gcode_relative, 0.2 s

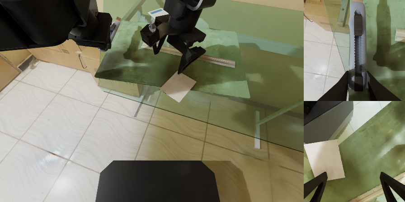R 495 -18 52, -10 20 -98, 75 66 6, 89. L 551 165 58, 45 -7 -89, -16 -99 0, 30. Base. Camera 218 26 312, 50 0 -87, 0 -100 0

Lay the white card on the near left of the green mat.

T1 G91 G1 X-10.6 Y-6.4 Z-0.1 A-2.4 B-1.4 C1.9 S90.2
T2 G91 G1 X0.0 Y0.0 Z0.0 A0.0 B0.0 C0.0 S0.0
